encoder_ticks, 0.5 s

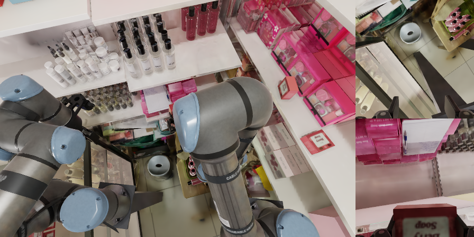R joints 118 -38 140 -269 -88 -174, 414 69 259, 85 48 -23, -46 88 12, 69. L joints 85 -123 138 -99 -94 11, 232 396 327, -10 -7 -99, -27 -96 10, 62. Camera 77 2 937, 41 8 -91, 10 -99 -5
3386,1616,3636,-1009,1042,74,69,3010,652,3615,918,974,2169,62

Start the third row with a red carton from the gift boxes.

3484,1673,3442,-903,1275,-15,29,2707,785,3483,887,1076,2001,62
